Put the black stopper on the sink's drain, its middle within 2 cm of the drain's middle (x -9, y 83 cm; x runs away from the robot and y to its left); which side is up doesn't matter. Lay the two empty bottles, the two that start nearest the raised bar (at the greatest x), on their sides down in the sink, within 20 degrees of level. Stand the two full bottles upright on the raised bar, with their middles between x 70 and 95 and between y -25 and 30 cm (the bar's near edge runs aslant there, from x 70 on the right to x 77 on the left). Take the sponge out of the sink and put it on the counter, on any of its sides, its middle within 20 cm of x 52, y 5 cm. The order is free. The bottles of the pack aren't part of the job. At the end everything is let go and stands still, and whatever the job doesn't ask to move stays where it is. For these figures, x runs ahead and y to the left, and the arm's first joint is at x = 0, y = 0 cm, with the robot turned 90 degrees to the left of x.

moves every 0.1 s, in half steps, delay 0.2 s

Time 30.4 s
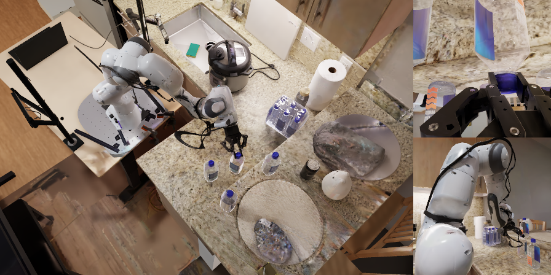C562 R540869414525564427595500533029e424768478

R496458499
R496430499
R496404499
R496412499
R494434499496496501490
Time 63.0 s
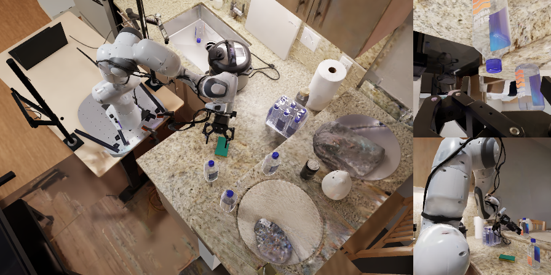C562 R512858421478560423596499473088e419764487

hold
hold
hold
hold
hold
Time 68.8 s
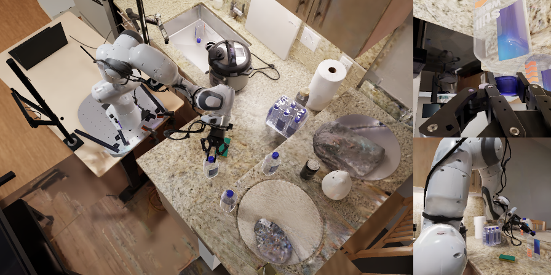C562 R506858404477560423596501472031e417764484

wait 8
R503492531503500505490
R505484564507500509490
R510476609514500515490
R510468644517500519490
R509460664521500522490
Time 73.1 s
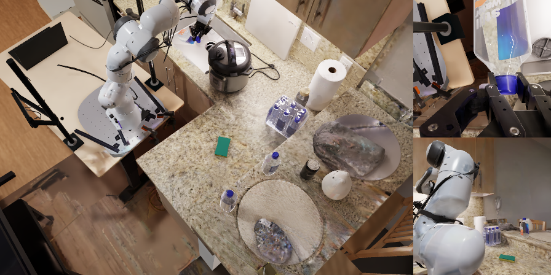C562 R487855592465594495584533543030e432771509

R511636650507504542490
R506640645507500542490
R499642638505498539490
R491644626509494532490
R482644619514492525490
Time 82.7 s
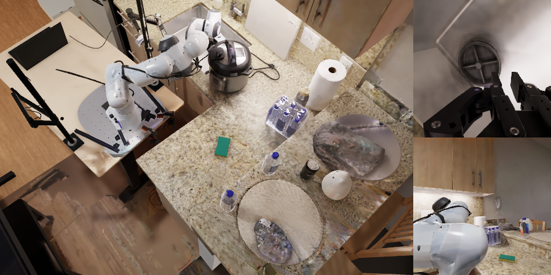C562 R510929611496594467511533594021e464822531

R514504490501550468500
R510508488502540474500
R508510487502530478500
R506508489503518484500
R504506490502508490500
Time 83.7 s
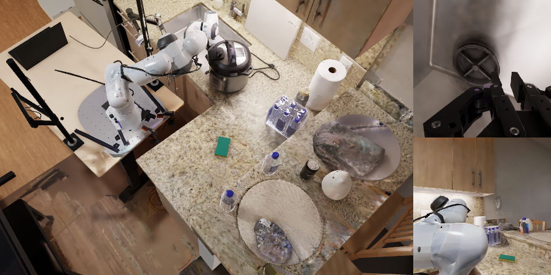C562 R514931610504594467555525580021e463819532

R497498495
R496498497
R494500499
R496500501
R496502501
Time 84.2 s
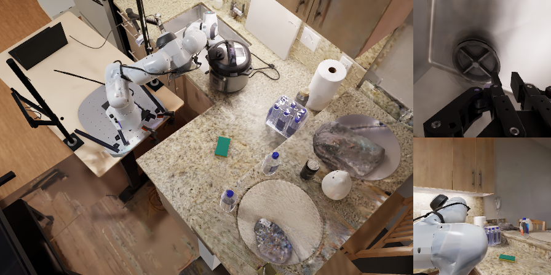C562 R514931609507594467555524580021e462817532

hold
hold
hold
R501528494502502500500
R504554489502504500500
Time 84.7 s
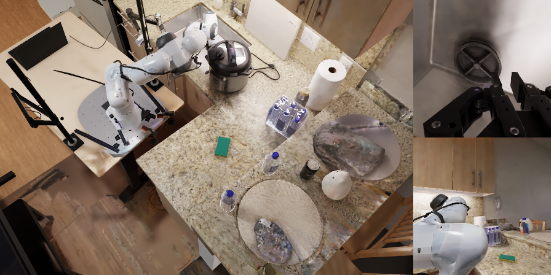C562 R513931609506594467555524580021e462817532

R503570482
R503578482
R502566488
R503552494
R504534501
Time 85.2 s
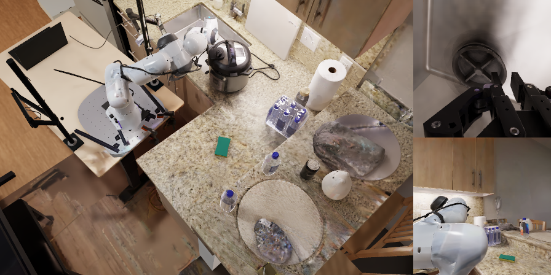C562 R514939606505594467556524579021e463819531

R505520505
R507514507
R507510507
R505510507
R501508506
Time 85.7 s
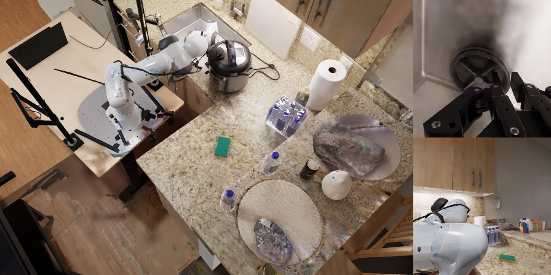C562 R514943604505594467556524579021e464822531

R501506506502500502479
R501502504502502502479
R502500502500502502483
R500498500500500502492
R498498498498500502492
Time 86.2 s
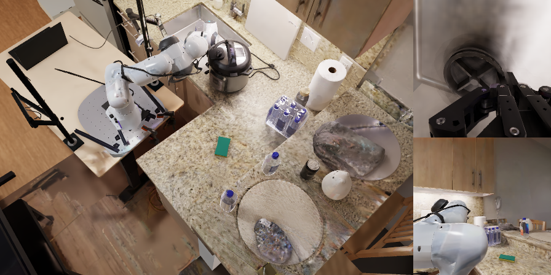C562 R514944605506595468556523579008e464823531

R498498498498498500493
R498498498
R498498498
R498498498
R498498498
R498482498
R498468498
R500448498
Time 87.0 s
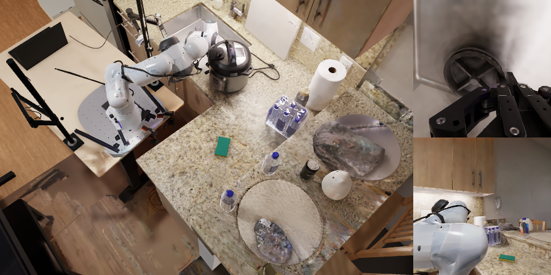C562 R514944606505595468557523579007e464824531

R503432494
R504442490
R500458488
R494476485
R491488484
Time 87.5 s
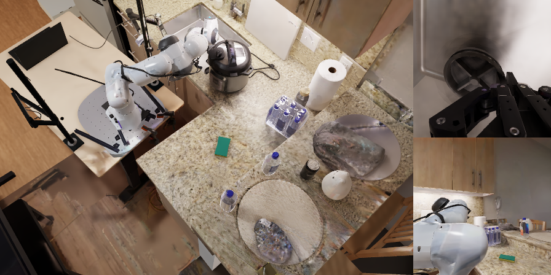C562 R515938607506595468557523579007e464821531

R492490486
R496492489
R499494494
R502496498
hold
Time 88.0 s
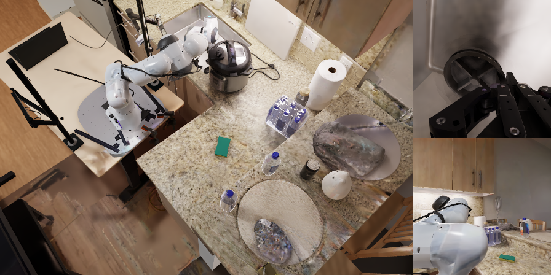C562 R514935605505594468556524579007e464819529

R504502503
R503504505
R503504507
R503504507
R501504506
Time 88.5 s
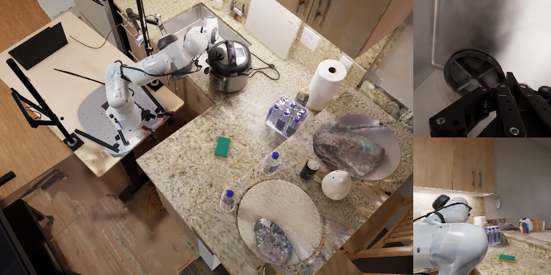C562 R514935604505594467556524579007e463818529

R501502506
R499502504
R499502504
hold
hold
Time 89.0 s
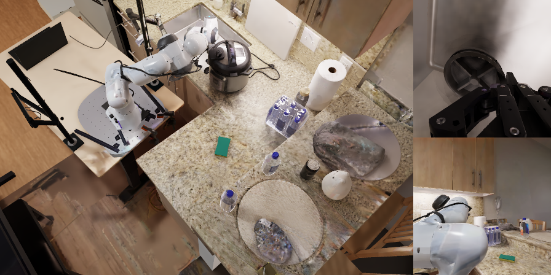C562 R514935605506595468556524580007e463818529

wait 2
R499498520505488505493
R493496539509474510493
R487496565514452515493
R480494584519438517493
R478498596522426516493
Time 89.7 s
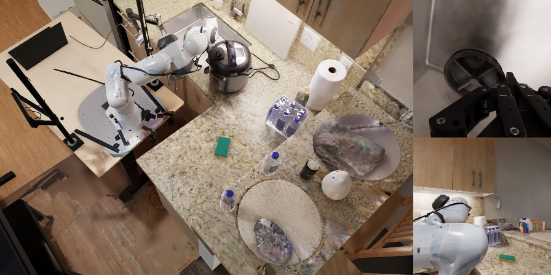C562 R514935609507596471546523586007e463818530

R479502598522422514493
R484506597523418510493
R486508595521418508493
R488508595522416504493
R492508596520416499493
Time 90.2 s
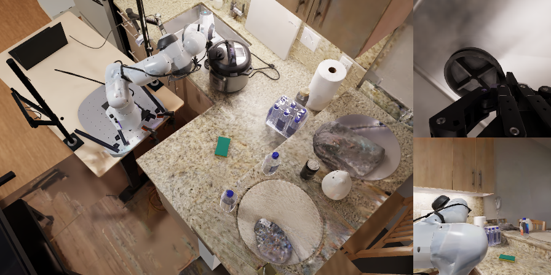C562 R509933626509599488497513599007e463820531

R494508596519416495493
R494508596519418493493
R495508599518418489493
R495506599518418487493
R498508597517418483493
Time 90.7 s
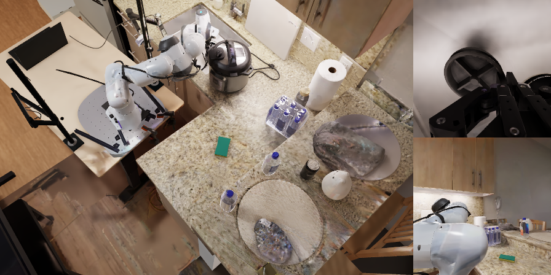C562 R505934642513599505445503584007e464825533

R498508597517418481493
R500510593516422478493
R501510591514426478493
R502512582512436478493
R505514576512444478493
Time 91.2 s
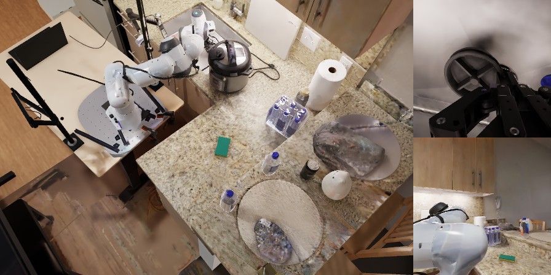C562 R502935658517596521411506545007e463831537

R508522562511456482493
R509530552509466485493
R514534537508480489493
R516534525507490493493
R517524517505496495493
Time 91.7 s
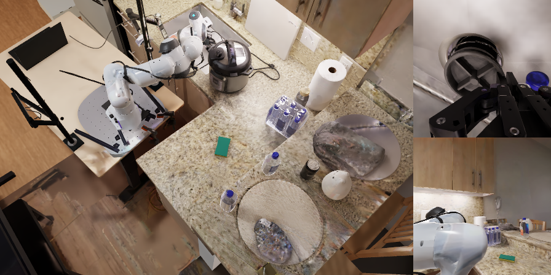C562 R500939667519593530403514517007e461837540

R518512513505498497493e494518511
R518504513505500497493
R516498513
R514496511
R513496508
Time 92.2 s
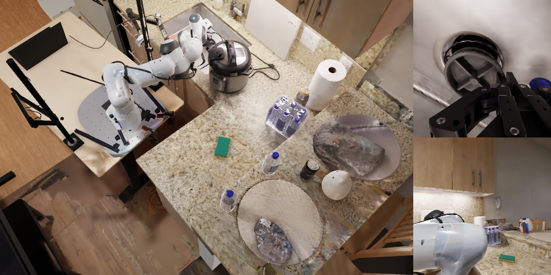C562 R501942668519593532402515515007e460840542

R511498506
R505502505
R502504502
R500506502
R498504502
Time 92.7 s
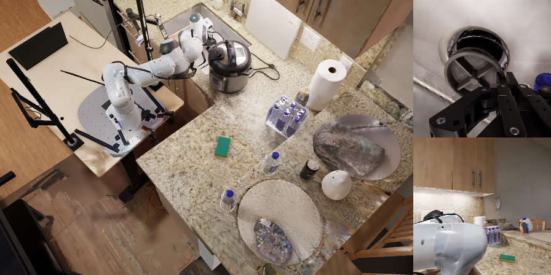C562 R503941669520592533403516516007e460841542

hold
hold
hold
hold
R500500500500500500514
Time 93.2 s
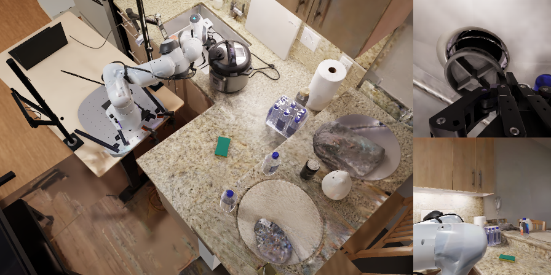C562 R503942669520592533403515516007e460841543

R500500500500500500514
R500500500500500500513
hold
R495480493
R492462488
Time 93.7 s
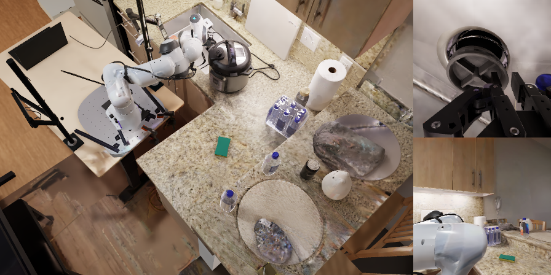C562 R503942669520592533403515516021e460841542

R486430477500500500517
R482404464498500500517
R478390452496500501540
R476390441494502501539
R476408439491502503540
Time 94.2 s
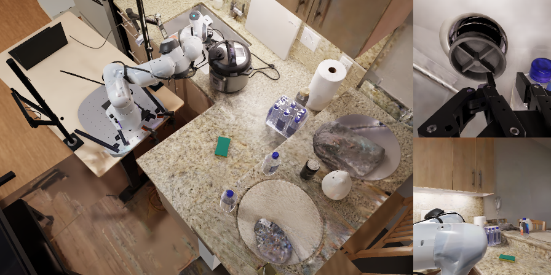C562 R502934671520591536402515515036e461837541

R474426439491504503540
R477456445491504503534e504430462
R479478454490504500524e502448474
R483492459490504500514
R486500463492504501505
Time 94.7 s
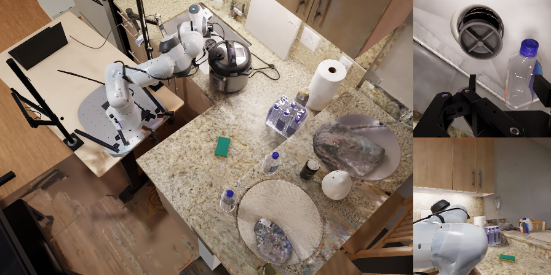C562 R500918668518591537402514514083e463826534

R490502464492506501500
R494500464492506499500
R495498469492506499500
R494496477494504499500
R494496489
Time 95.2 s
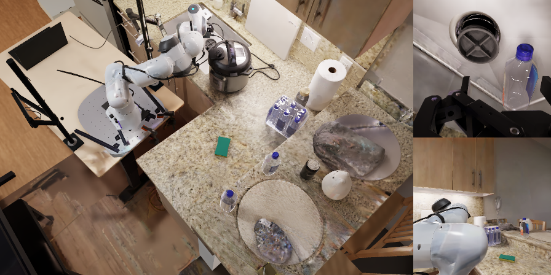C562 R499918665518592535402513515088e463824533

R496498497
hold
R499504504
R501504504
R501504506
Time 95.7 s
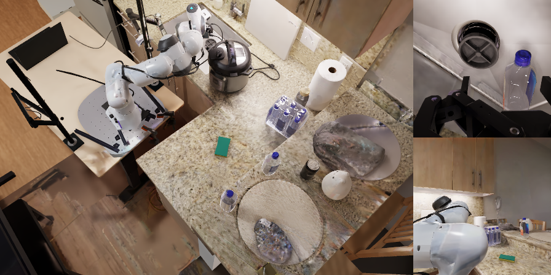C562 R499917662519593533402515516088e463821532

R501502506
R501502506
R501502506
R501502506
R501502506
R501502506
R501500506
R501500506
R501502506
R501502506
R499502506
R499500506
R499500504
hold
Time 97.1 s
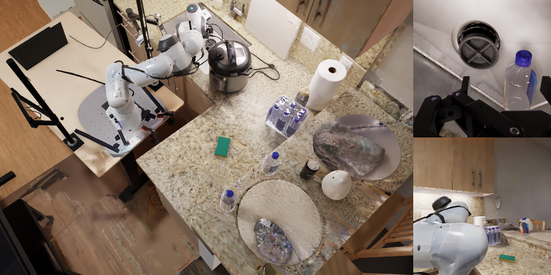C562 R499918663519593532402514516088e463821532

hold
hold
hold
hold
hold
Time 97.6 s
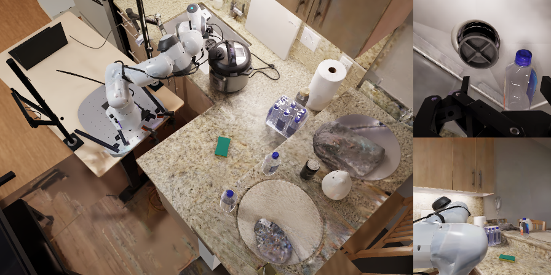C562 R499918663519593533402514516088e463822532

hold
hold
hold
hold
hold
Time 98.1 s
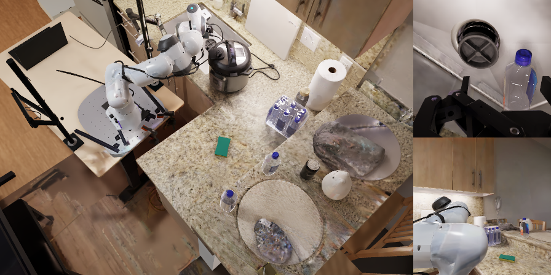C562 R499918663519593533402514516088e463822532

hold
hold
hold
hold
hold
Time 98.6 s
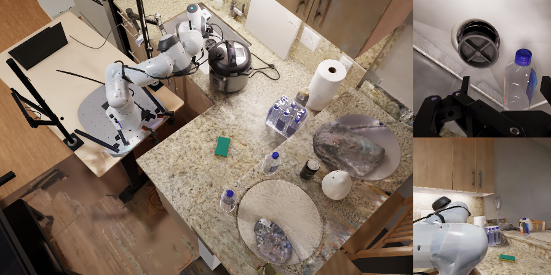C562 R499918663519593533402514516088e463822532

done
